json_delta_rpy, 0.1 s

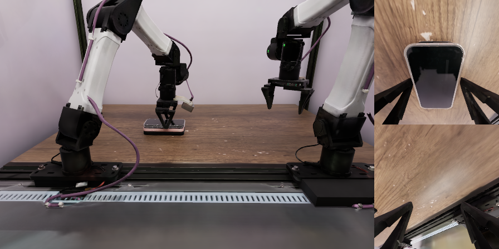R 217 -262 125, -1 0 -100, -65 -76 0, 88. L 329 121 43, 1 4 -100, -100 2 -1, 87. Camera -477 36 303, 95 1 -32, 1 -100 0

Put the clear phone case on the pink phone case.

{"left": {"position": {"x": 0.7, "y": -0.1, "z": 3.8}, "grip": 1.00}}
